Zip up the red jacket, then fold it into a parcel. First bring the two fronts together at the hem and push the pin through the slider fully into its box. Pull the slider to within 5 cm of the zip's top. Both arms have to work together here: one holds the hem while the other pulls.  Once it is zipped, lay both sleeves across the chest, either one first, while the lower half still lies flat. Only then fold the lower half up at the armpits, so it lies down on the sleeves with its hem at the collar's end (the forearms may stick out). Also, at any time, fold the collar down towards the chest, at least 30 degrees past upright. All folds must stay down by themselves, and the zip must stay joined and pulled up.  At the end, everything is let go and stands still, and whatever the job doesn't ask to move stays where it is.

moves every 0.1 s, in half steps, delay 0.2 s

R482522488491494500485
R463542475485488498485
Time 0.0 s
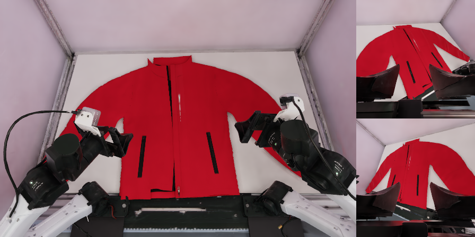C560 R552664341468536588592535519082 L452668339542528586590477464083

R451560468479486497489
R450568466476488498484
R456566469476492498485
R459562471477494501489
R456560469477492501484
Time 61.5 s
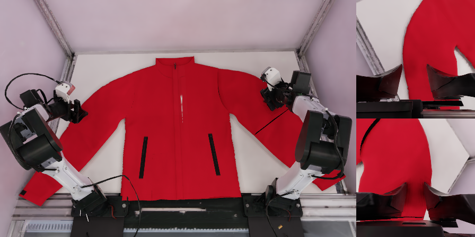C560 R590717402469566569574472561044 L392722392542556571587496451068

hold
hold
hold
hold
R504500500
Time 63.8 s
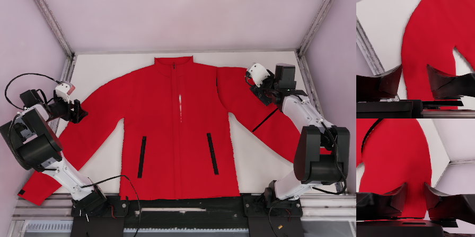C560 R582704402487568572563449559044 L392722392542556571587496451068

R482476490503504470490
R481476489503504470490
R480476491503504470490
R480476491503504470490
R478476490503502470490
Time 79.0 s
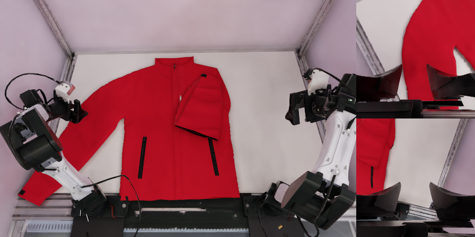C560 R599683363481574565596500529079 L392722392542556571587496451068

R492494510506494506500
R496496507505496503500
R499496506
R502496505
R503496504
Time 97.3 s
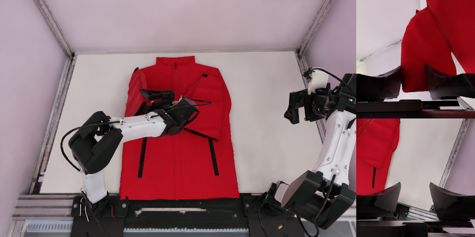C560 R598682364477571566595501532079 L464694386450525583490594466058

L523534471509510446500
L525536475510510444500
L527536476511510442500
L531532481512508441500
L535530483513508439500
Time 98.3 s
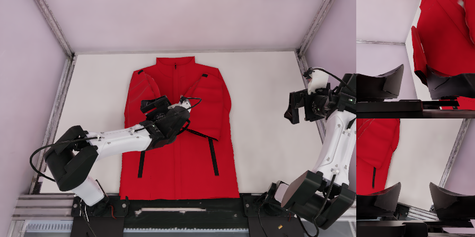C560 R598682364477571566595501532079 L469700379477536590545587477058

L552574485501490436500
L549588486498488437500
L546596487497488439500
L547598485497488439500
L549594486497488439500
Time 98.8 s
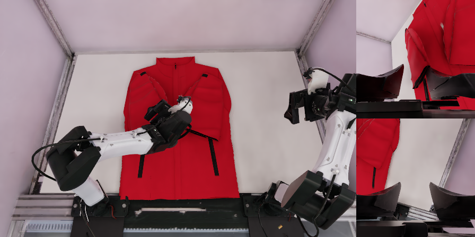C560 R598682364477571566595501532079 L477709376486540590576563483058

L549588486498488437500
L548582483498488437500
L540564456499490452500
L532546429498494467500
L525534409499496481500
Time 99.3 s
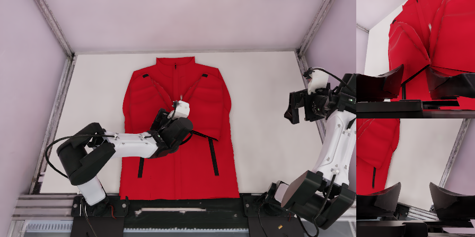C560 R598682364477571566595501532079 L483721374493545589593536490058

R475510488496502500500 L507518404499496490500
R449520476491506500500 L489502405502490496500
R427526467488508498500 L478492408502488501500
R443512475493508496500 L472498434503488504500
R452510480494514494495 L467476457502488508500
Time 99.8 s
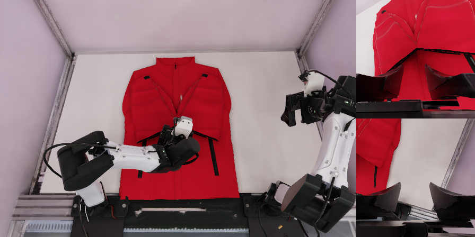C560 R591686361476574562594504533079 L491722356501547588596524486058

R453518478491518495495 L465448476505488507500
R437530474489518496500 L468418480506490506500
R454518484493516496500 L481428485507494504500
R460512485496522495500 L460442498503500504500
R457514488497522494500 L435460510498506508500
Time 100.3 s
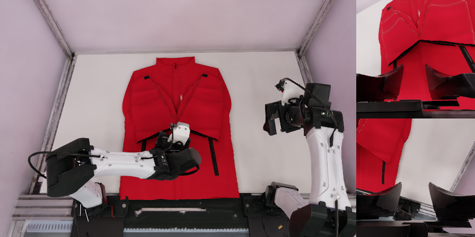C560 R579690355477579557595504532074 L488715350499548588596524488058

R438524480494520494500 L417460518493512508500
R455514487497520496500 L434478516492512510500
R460512489497524496492 L443486517490518510500
R457514490498526495492 L446498516486522513500
R438522480494522494494 L433498518483526511500
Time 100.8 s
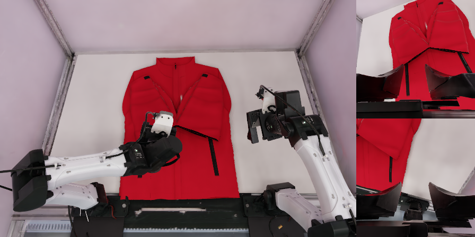C560 R566694349481583553596505527072 L477700352504547588597518486058

R455518487496520495500 L450496516487520507500
R460520489494526494500 L457494513487524507493
R456526485492528493500 L456504510483528511493
R438530475490524492500 L441500516479530509495
R455522482495520493500 L453502511484526507500
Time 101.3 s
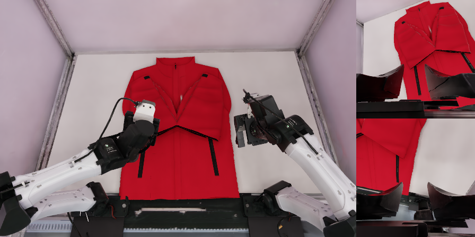C560 R554697344484586549597504523067 L465694357512550586596515477052

R460520485497524494492 L466494508484530505500
R455518487497526494492 L471488511483534502500
R436522479495524493495 L457474520482534499500
R449514485498520495500 L470476518488528498500
R447504493502522496500 L479476513488534498495
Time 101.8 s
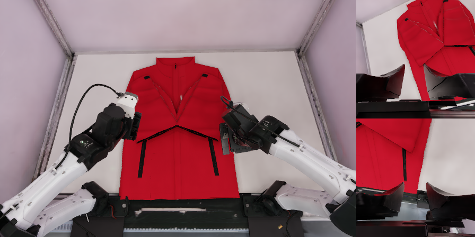C560 R542705337490591541598503518059 L449689361517556581595514471051

R440498497504522500500 L481476514486540497495
R422506492501518498500 L462464523485538494500
R440506497501516498500 L474472522489532494500
R440510501505516498495 L481478517488536493500
R434512507509514500495 L481480514486538492500
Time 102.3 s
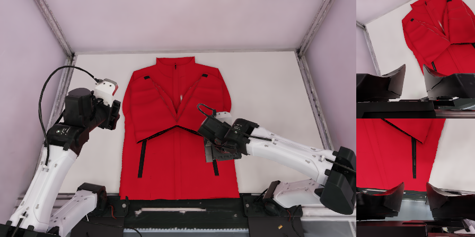C560 R530710332495594535599500512059 L436681366523560577593511464047

R421518507511510501500 L466470520485536490500
R430514512510508503500 L472470519491530491500
R436510517513508505500 L486480513492532489495
R440504522514508508500 L494488506491532488495
R440504522515506506500 L492482510492528489500
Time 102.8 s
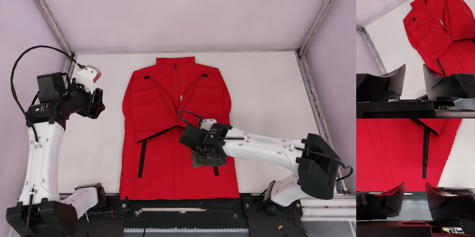C560 R521716329499595532600498508055 L427676369532565569588506453046

R445506522513504505500 L489486512492524489500
R452502521514504503500 L498492508494522490500
R459498521513502505500 L502496505494520490500
R462494520514502503500 L502496505494516490500
R464494519514502503500 L501494507495514488500
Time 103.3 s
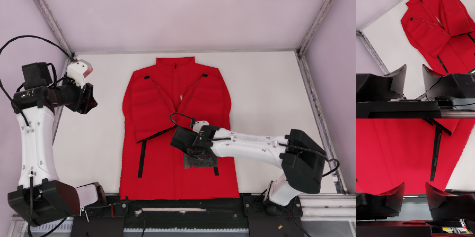C560 R515719330499595532600499507055 L423673371539566564584503445043

R463496518514502503500 L499494511495514488500
R463498518514502503500 L499496511495512488500
R470494518512502502500 L504498509497512489500
R473490520512502502500 L508502507497510489500
R478486520512502502500 L511502504499510490500
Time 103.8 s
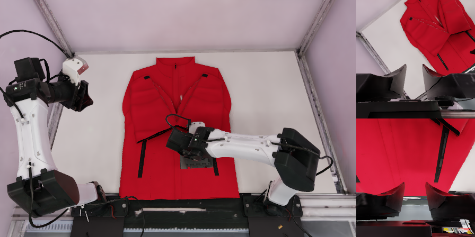C560 R512721330498595533600499507055 L420671372542567561582501443043

R479486518512502502500 L512502507499508490500
R481488517512502502500 L511502509499508490500
R481488517512502502500 L510502510499506490500
R485490515511502501500 L509502509499506490500
R490494510509502500500 L507502504499504493500
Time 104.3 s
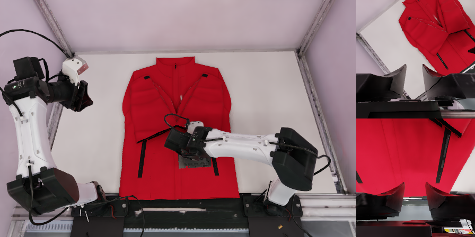C560 R510720331498594535600500506055 L421671372544567560580500441042

R497498505 L504498500
L503496499
hold
hold
hold
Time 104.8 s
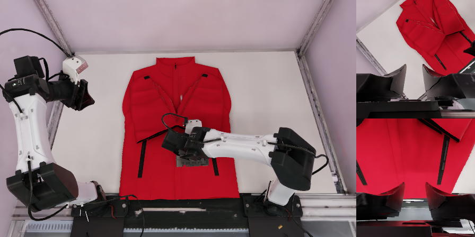C560 R509720332498592539600500505055 L422671372548565559579497439042

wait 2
R499514493
R498526487
R496540482498502499500
R502550480
R509544484497504496500
R509530491
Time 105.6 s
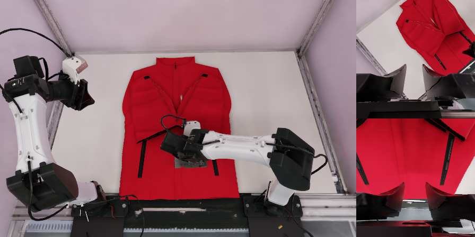C560 R507722331496592539600501506055 L422671372548565559579497439042

R509516496
R509522496
R512530495
R515534494
R515536494497500494500
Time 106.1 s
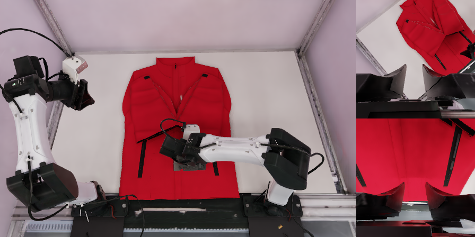C560 R506725330496592539600503504055 L422671372548565559579497439042

R514528496
R514528496
R515530494
R517532494
R517528494498500495500
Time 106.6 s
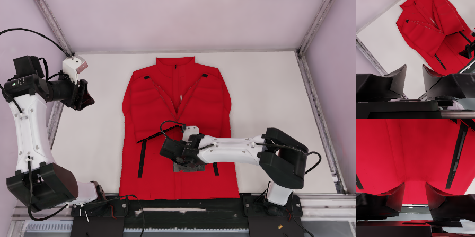C560 R506728330496592539600503504055 L422671372548565559579497439042

R515522494
R515516494
R515514494
R516514495498500495500
R517514494497500494500
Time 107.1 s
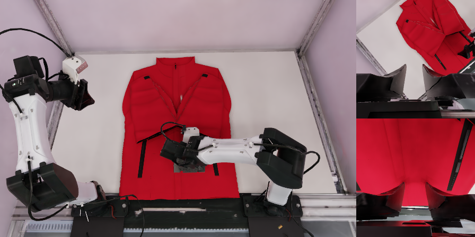C560 R506730330496592539600503504055 L422671372548565559579497439042

R515512494498500495460
R509508496497500496460
R506504497499500497460
R505504498499500497466
R505504498499500497466
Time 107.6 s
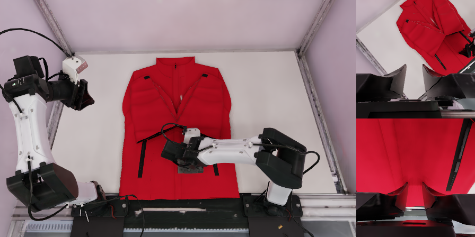C560 R507731330497592539600501504035 L422671372548565559579497439042

R505504498499500497466
R505504498
R505504498
R505504498
R505504498
R505504498
R505504498
R505504498
R505504498
R504504497
R504504497
R504504497
R504504497
R504504497
R504502497
R504498497
R504496497
R504492497
R503486499
R503480499
R503470499
R502462501
R501446503
R502432505
R501414507
R496402511
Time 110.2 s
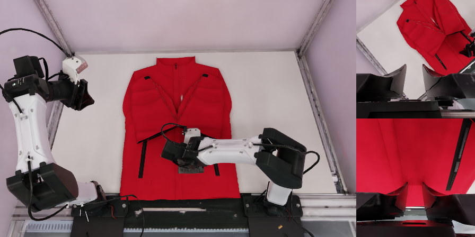C560 R508730330499592538600499504035 L421671372548566559579497439042

R498382517502498508490
R503362520503496511490
R512346525505492512490
R518340530507490513490
R525346537509488512490
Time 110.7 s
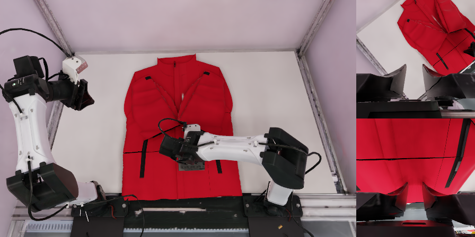C560 R509719330503593537600495504035 L421671372548566559579497439042

R528352541511486513490
R530358549515484515490
R532360554516480516490
R518378571517484514490
R502394583518486512490
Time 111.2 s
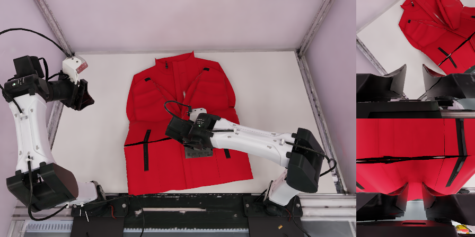C560 R515704336501592540600495508033 L421671372548566559579497439042

R493418567516488513490
R486436575515490510490
R481446583515492510490
R479448575514494512490
R476452585513494514490
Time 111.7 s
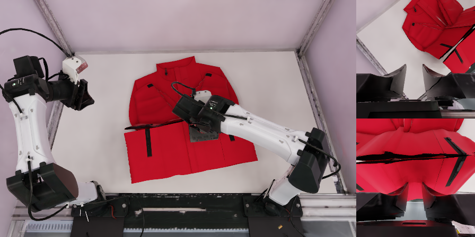C560 R517694348499590544599495513033 L421671372548566559579497439042

R472454592515492515490
R472454580514492517490
R469462590514492517490
R470468591512492516490
R471468578511492513490
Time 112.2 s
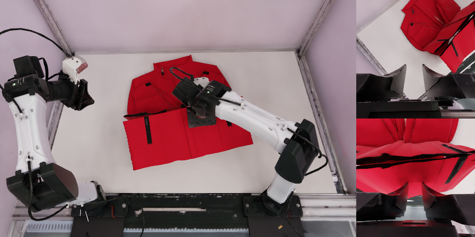C560 R516694360499589546599495512033 L421671372548566559579497439042

R473478586511492513490
R476486585509490509490
R479484571506490510490
R478494577507490508490
R479504575507490508490
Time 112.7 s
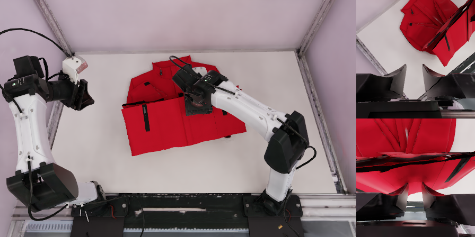C560 R514695374497588548599497510033 L421671372548566559579497439042

R481496560507490508490
R480502562502490508490
R481504560496488507490
R477510563490490506490
R475520557486492504490
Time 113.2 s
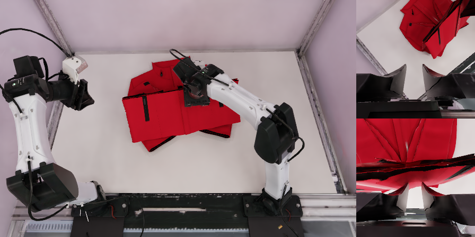C560 R513700383497588548599498510032 L421671372548566559579497439042

R473522533481496506500
R472498519485500510500
R468478508489504512500
R469484494486506513500
R467490482484508512500
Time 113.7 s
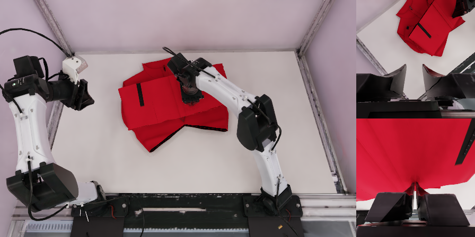C560 R509708390500593538599495513000 L421671372548566559579497439042

R463494475483510514500
R457498470483510514500
R450498466486510513500
R445500463487510516500
R441502463487508516500
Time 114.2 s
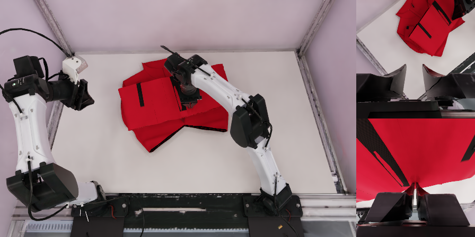C560 R508710386505596529600493507000 L421671372548566559579497439042

R442498473490506518500
R443494483494508519500
R448486492497508521500
R454478497501508523500
R456480496500506521500
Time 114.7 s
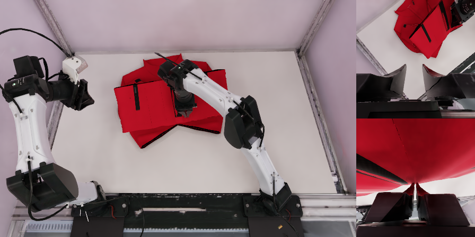C560 R504713379508598521600491504000 L421671372548566559579497439042

R456482492498504520500
R456482489498504520500
R457482490497504519500
R460478494499504518500
R466474500502502517500
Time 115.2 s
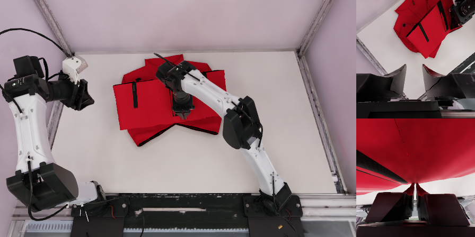C560 R501715377507598518600493501000 L421671372548566559579497439042

R468474500502502517500
R468474500502500517500
R468474500502500517500
R468476500502500517500
R468474500502500517500
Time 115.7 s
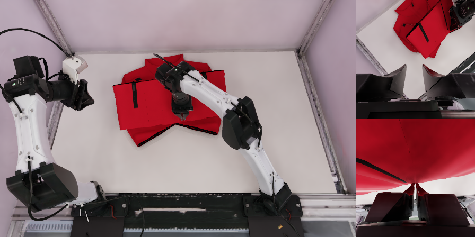C560 R501715377507598518600493499000 L421671372548566559579497439042

R471476502503498515500
R475478504504498514500
R484482507504498509500
R496486511504500505500
R504490514
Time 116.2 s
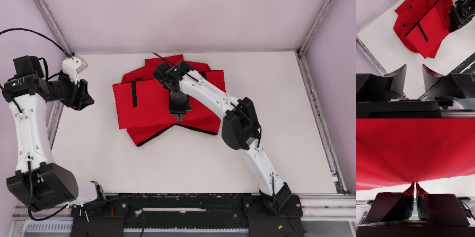C560 R497713375500599517600500500000 L421671372548566559579497439042

R508494511
R510498508
R511498506
R508498502
R508498502
